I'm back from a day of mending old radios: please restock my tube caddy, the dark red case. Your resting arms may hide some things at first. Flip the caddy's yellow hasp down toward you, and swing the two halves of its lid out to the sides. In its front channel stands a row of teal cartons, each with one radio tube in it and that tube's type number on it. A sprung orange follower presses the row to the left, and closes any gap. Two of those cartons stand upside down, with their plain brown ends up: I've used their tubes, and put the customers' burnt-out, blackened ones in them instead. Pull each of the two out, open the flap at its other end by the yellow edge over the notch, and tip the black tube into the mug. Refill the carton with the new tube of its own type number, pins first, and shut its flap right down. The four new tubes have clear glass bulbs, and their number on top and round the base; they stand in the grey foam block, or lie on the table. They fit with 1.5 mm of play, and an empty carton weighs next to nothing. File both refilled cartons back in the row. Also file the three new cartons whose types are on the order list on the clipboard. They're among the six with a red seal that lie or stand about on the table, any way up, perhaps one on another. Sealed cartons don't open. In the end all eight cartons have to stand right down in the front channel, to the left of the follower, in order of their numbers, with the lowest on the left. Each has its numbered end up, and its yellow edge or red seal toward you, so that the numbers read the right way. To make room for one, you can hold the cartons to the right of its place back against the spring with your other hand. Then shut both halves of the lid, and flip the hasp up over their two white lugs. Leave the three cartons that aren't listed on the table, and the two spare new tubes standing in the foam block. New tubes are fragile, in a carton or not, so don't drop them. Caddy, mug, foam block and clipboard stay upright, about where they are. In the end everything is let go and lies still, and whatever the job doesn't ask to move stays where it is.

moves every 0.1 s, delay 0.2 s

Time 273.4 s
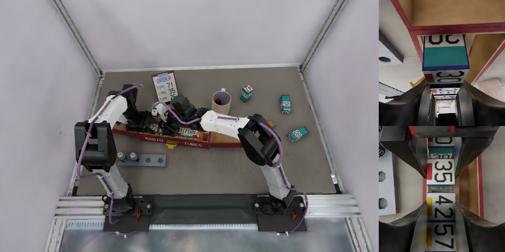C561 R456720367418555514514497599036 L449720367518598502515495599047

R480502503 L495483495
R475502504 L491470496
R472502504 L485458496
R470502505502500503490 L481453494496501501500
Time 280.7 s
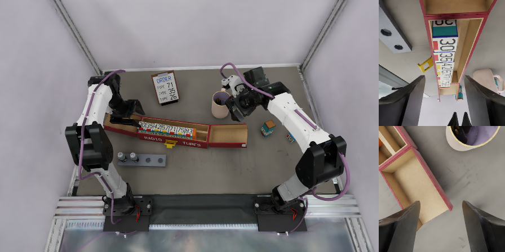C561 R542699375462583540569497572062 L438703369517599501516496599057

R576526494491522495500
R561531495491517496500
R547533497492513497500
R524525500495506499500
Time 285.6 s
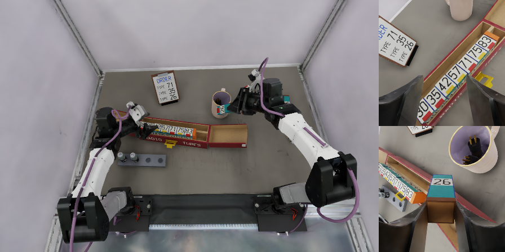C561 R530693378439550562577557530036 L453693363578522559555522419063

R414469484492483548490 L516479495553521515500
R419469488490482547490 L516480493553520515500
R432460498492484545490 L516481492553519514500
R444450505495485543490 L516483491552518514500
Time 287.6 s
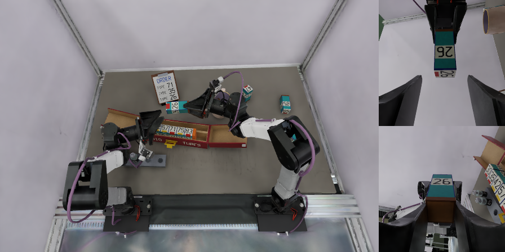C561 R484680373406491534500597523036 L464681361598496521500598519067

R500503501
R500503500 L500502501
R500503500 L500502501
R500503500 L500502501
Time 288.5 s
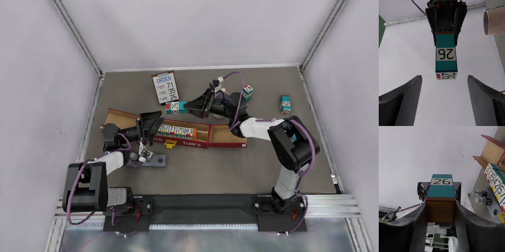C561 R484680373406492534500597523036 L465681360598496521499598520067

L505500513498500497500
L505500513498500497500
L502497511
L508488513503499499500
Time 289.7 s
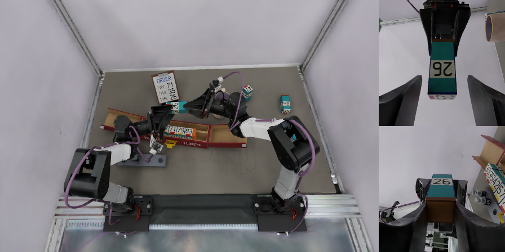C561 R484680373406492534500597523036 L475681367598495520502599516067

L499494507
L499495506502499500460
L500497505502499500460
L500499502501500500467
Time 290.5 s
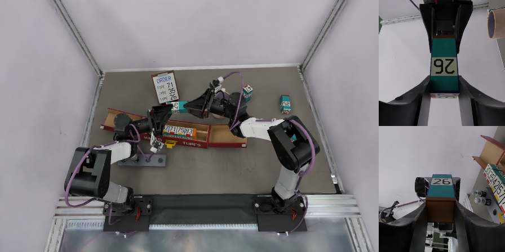C561 R484680373406492534500597523036 L475680369598495521502598518036

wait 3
R500501500500500500521
R500501500500500500521
R500501500500500500518
hold
hold
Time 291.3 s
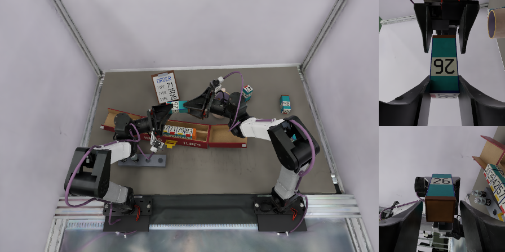C561 R484680373406492534500597523055 L475680369598495521501598518036

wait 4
R514501500
R528501500
R540501501 L495502501489497498490
R547494504 L490503503477494496490
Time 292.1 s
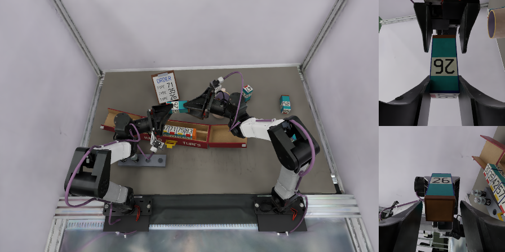C561 R485681372406493534501598522056 L475680369598495521501598518036

R534491504 L486504504466491493490
R519492500 L482508506458489492490
R506494497 L481515509452488491490
R503495497 L481520511448487490490
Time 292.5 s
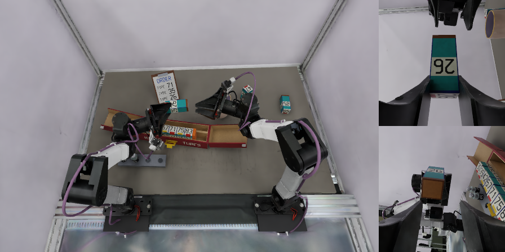C561 R496682374407493536502597523056 L473678369596495526504600504036

R503495499 L481518512448486489490
R503495500 L481516510449486488490
R503496500 L480516509450485487490
R502497500 L480516507450484486490
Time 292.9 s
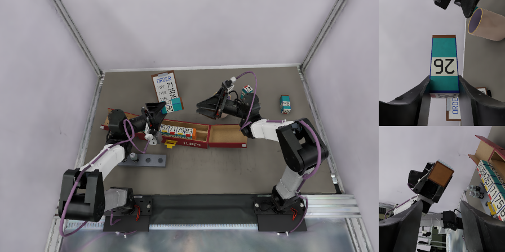C561 R497681373406493534501597524056 L468681371592500538514593465036

R502498500 L481515506451483485490
L481513505452483485490
L482512504453482484490
L481512504454481484490
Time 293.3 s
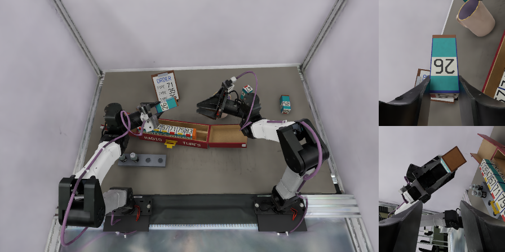C561 R497680372406492534500597523056 L462684374586509551532568434036

L482513503454480483490
L482514503455480483490
L482515504455479483490
L482515503456478483490
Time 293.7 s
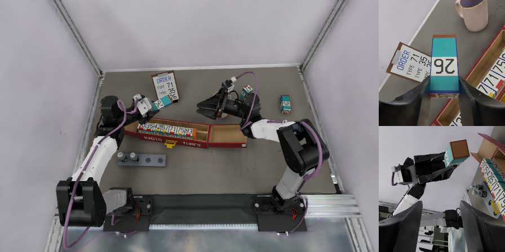C561 R497680372406492533500597523056 L456685375577520560552534421036

L482514503457476482490
L483513502458475482490
L483512502459474482490
L483511503460474482490
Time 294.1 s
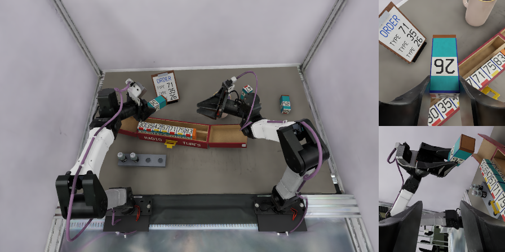C561 R497680372406492534500597523056 L451688376568534565570495429036

L482509503461473482490
L482509503462472482490
L483509502462471483490
L484509502463470483490
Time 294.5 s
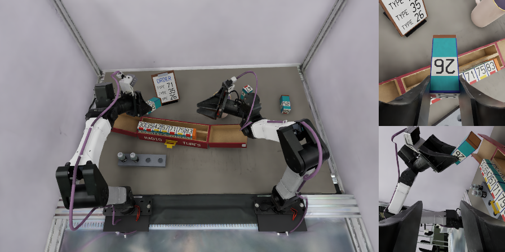C561 R497680372406492534500597523056 L446691378557549566582463456036

R481503501507499493500 L484509502464469484490
R463505501514498486500 L483509502465468484490
R445510502522497479500 L482508502465467485490
R433511503528496475500 L482508502466466486490
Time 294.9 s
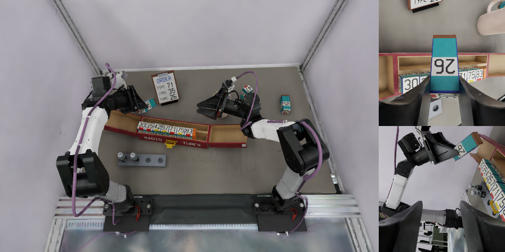C561 R496681372406493533502597524056 L441692379546563562583444495036

R433523505530496472500 L482508502466465486490
R437539509529497469500 L483509501466464487490
R441551511528496467500 L482509501466463488490
R444555509529495467500 L482509501467463489490
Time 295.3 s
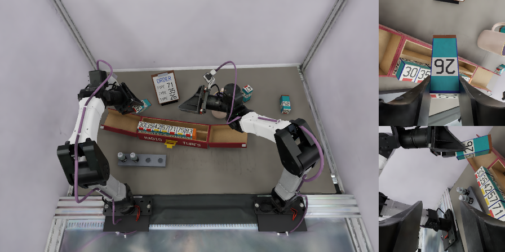C561 R477677370403501526514585551056 L436694381536577554571441537036

R447553507530492467505 L482509500467463490490
R449551504531491468505 L482509499467462491490
R452550503532488469500 L483509498469463493490
R455551502532487469500 L484509497470465494490
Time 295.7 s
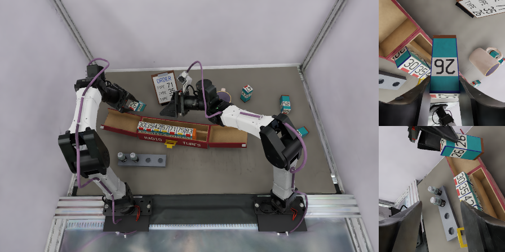C561 R460687372404519522529562573058 L431695383527588540548452573036

R457553501532485470500 L489507495478474495490
R459554501531484470500 L493506494485483496490
R464553499529483472500 L497505493491490497490
R468551498527483473500 L499503495494494498490
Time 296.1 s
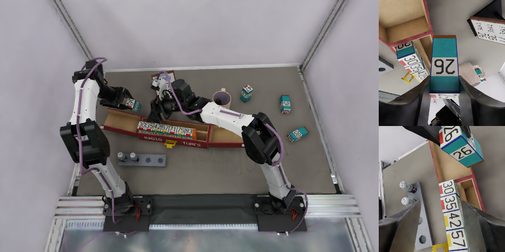C561 R444697373408535518529529591060 L427696385520594527523469592036

R483540496519488479500 L499502497496496498490
R494529496512492485500 L500502497496497498490
R502521495506496489500 L500502498497498498490
R500512498504498494500
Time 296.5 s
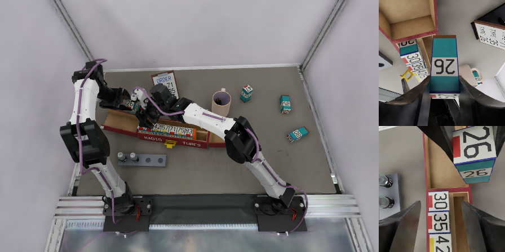C561 R434707373413548516519502598060 L427696383520595523518473595036

R498509498503498496500
R496507498502498497500
R495506497 L501498501
R496507496 L501498501
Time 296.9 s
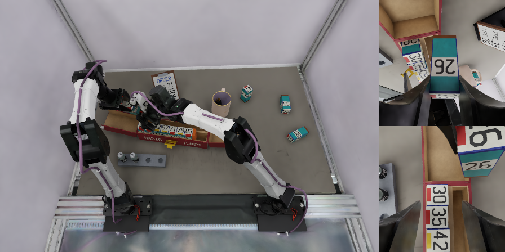C561 R436709373416552516517498598060 L427697383520596521516476596036

R497507495
R499505496
hold
hold
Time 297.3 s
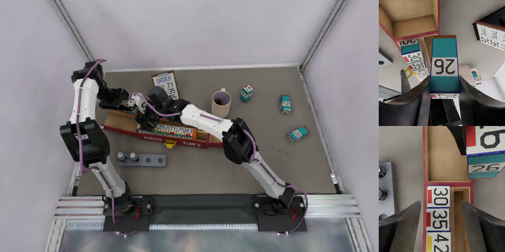C561 R435711372417553515516496599060 L427697383520596521516475596036

R500498502
hold
R500499502
R500499502
R500499502
R500499502
R500499502
R500499502
R496509501
R492520501499501501500
R489528501
R488533500498501501500
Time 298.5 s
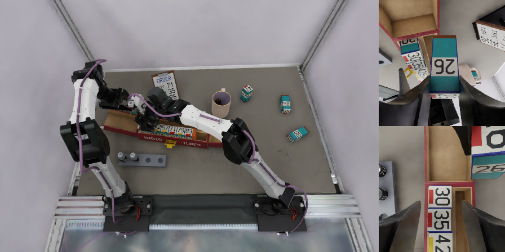C561 R434712372417554515515496599060 L427697383521595521516475596036

R491524498
R493512496
R495502495
R496499495
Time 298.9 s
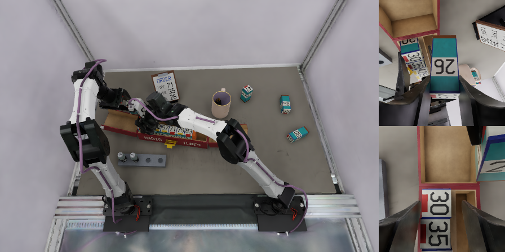C561 R432721373417554515516497599060 L427697383521595521516475596036

R497500494
R497501494
R498502494498500500464
R499502494498500499464
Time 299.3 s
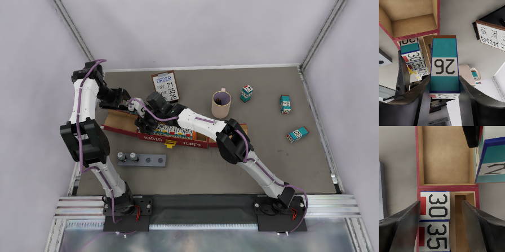C561 R431721373417553516517497599060 L427697383521595521516475596036

R501503496499500499474
R502503500499500499489
R502503499499500499489
R502503499499500499489
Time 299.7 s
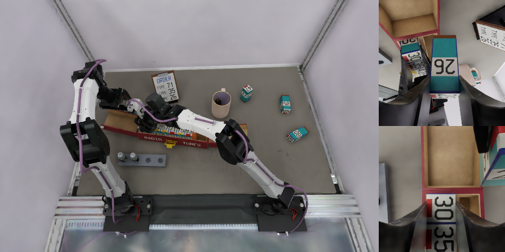C561 R431720372416552515516498599036 L427697383521595521516475596036

R502503499
R502503499
R505503500
R509503501
R513503500
R516503500
R520503500498500497490
R522503498498500496490
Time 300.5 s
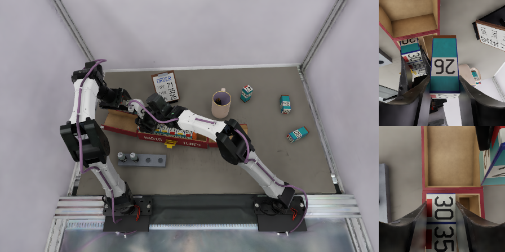C561 R431720372415551515516497599036 L427697383521595521516475596036

R525504496497500495490
R527503497497500495490
R525503498496500494490
R521503498496499494490
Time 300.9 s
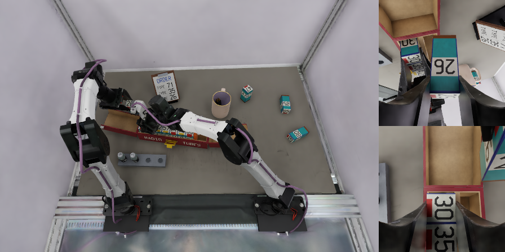C561 R432720371414548517516495599036 L427697383521595521516475596036

R518503499496499494490
R518504498495499494490
R518504498495499494490
R518504498495499494490
R516503499496499494490
